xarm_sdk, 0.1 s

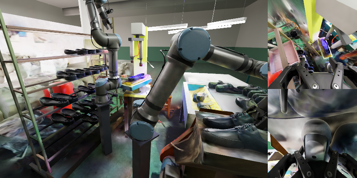R 326 -725 132, -23 39 -89, -87 -49 1, 83. L 259 542 688, 47 0 -88, 1 -100 1, 88. Camera -449 -805 523, 57 75 -33, 79 -61 0
right.set_servo_cartesian([326.2, -725.5, 131.5, 179.6, 27.0, -60.9])
right.set_gripper_position(802)
left.set_servo_cartesian([258.8, 542.2, 687.8, 179.5, -27.9, 1.1])
left.set_gripper_position(850)

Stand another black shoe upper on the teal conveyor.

right.set_servo_cartesian([326.7, -725.9, 147.6, 180.1, 27.0, -60.6])
right.set_gripper_position(409)
